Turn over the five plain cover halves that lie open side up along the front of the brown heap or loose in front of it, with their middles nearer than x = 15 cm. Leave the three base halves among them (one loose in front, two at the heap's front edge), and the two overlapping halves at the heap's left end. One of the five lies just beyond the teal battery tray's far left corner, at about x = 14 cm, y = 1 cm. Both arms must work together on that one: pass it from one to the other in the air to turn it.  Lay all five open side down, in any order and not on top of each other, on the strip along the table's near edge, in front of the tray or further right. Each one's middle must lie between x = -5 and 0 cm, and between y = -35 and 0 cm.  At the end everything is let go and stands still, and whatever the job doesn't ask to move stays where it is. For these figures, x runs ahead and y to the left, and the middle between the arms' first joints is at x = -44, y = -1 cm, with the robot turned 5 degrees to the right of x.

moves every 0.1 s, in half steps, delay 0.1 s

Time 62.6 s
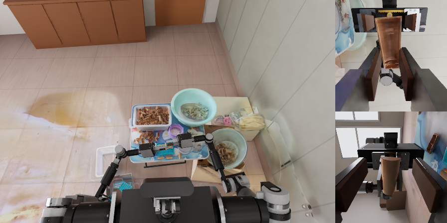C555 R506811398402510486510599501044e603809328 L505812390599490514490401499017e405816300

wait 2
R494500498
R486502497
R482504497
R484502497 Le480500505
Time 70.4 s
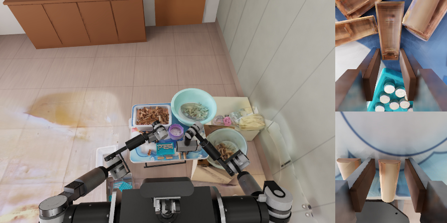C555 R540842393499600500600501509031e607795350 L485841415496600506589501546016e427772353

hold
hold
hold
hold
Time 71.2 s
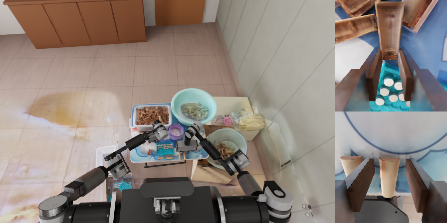C555 R540839393498600500600502508030e608795350 L487837415500600507589497545015e425773352

R494482504497498518500 L514482491507504476500
R494482504497500524500 L516484491507504474500
R494482504497500524512 L516484491507506474500
R492484504497500524512 L515486489509506474500
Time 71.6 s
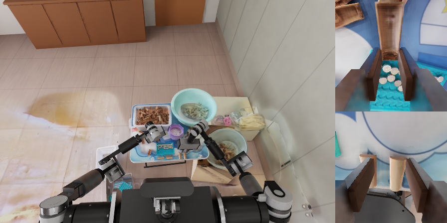C555 R538835394482598498598519509038e612797349 L490833413520597512588477541015e416782349

R492484506497500524505 L517486489509504474500
R492484506497498524500 L517486489507504474500
R492484506497498524500 L517486489507506474500
R492484506495500524500 L517488489507506474500
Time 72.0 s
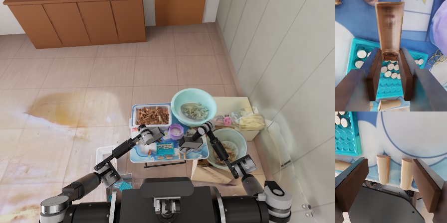C555 R536831395464593496593537510042e616799346 L495830411540590517583457536015e408790343

R490486507495500524500 L519488489507504474500
R490486507497500524500 L519488489507504476500
R490486507497500524500 L517490487507506476500e467526474
R490486507497500524500 L519488487507506474500e466526472
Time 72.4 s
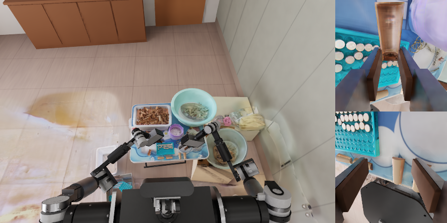C555 R533827397445583493583556509042e619802342 L500826409560578519572437529015e402797335

R490484507497500524500 L517488489509504474500
R490486507497498524500 L517490489509504474500
R490486507497498524500 L519490487507506474500
R490486507495500524500 L519488487507506474500
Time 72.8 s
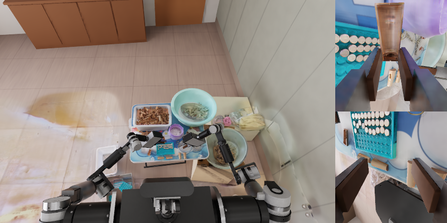C555 R531824398432573491573568508042e620804338 L504824407574564521560424523015e398802329

R490486507495500524500 L519488487507504474500
R488486509497500524500 L519490487507504476500
R488486509497500524500 L519490487507504476500
R488486507497498524500 L519490489507506474500
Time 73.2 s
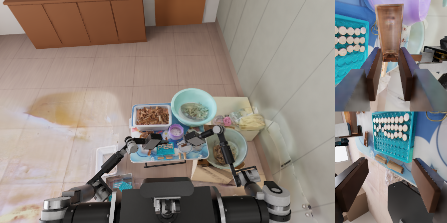C555 R529821400420559490559581506042e620806335 L509821404585547522545412516015e396806323

R488486507497498524500 L517490489507506474500
R488486509497500524500 L517488489507504476500
R494492504497500514500 L510494493503502486500
R494492502497500512500 L510496493501502486500
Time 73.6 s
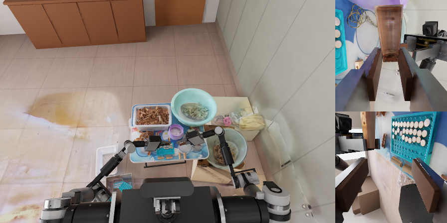C555 R527818401412546488546589505042e618807333 L512819402593532520530405511016e395809318

R492490506499500516500 L514490491505504482500
R492492506499500516500 L512492493505504484500
R492488506497500518500 L514490493505504480500
R490484507497500522500 L518486491507504476500
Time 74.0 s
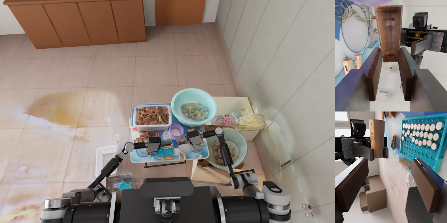C555 R525815403406532487532595504042e615807333 L515816400597515518514401505016e399810315

R488484509497500524500 L517484489507504474500
R488486509497498524500 L519484489507504474500
R488484509497498524500 L520482491507504474500
R488482509497500524500 L518482491507504474500
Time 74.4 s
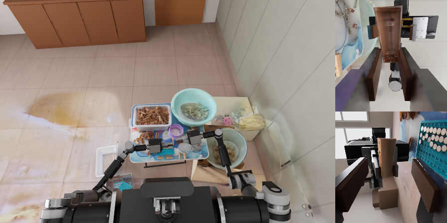C555 R522812405402514486514599502042e612807333 L520813398599494515494400499016e405811313

R492490504499500514500 L510490495503502484500
Le498498506
Le490498507
hold
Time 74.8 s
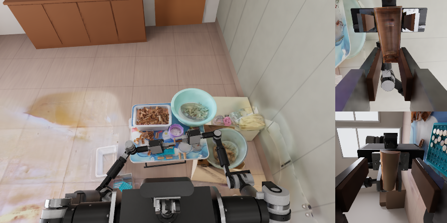C555 R522811405402510486510599502042e610806333 L520812397598490514490401498016e408811312

hold
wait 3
R494500498
R486502497
R482502497
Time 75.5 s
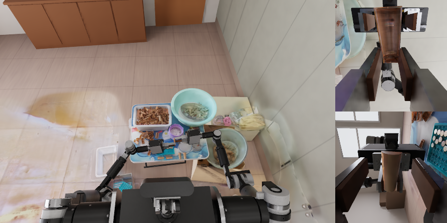C555 R520811405402510486510599502042e609806333 L520812397598490514490401498016e407811313

R484502497 Le483496511
R492502498500500500474 Le483496511
R498502498500500500474
R498500500500500500489
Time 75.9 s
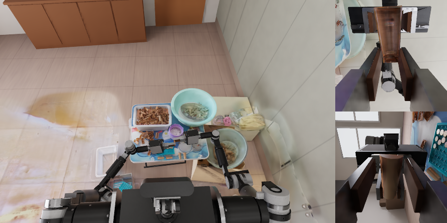C555 R518811405402510486510599502020e608806333 L520812397598490514490401498016e406811314

R500500500
hold
hold
R500500500500500500507 L500500500500500500524
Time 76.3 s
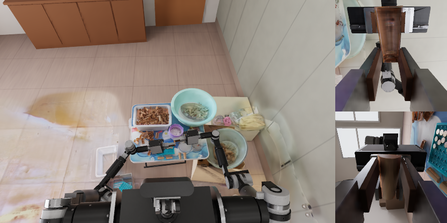C555 R518811405402510486510599502020e608806333 L520812397598489514490401498016e406811314

L498500500500500500524
R510506497501500490500 L496500500500500500509
R522510497503500480500 L494500500
R522510497501500482500 L494500500e482498507
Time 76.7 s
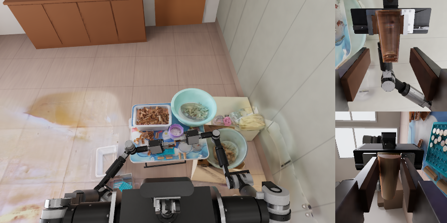C555 R521812404403519486519598503020e611807333 L520812398598490514490401498039e404810314

R522512495503500478500 L494500498e480498509
R524514495503502472500 L494500498
R522512495503502478500 L494500498
R520514493503500478500 L494500498
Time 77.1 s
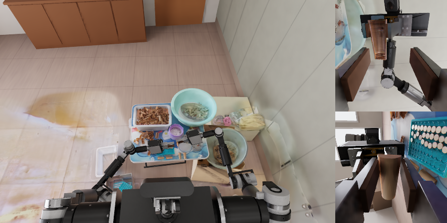C555 R525815403407534487533594504020e616807333 L518812397598490514490401498039e402810315

R522516493503500472500 L492500498
R520512495505500476500 L494500500
R520512493505502476500 L494500500
R522516491503502472500 L492498498e484498505
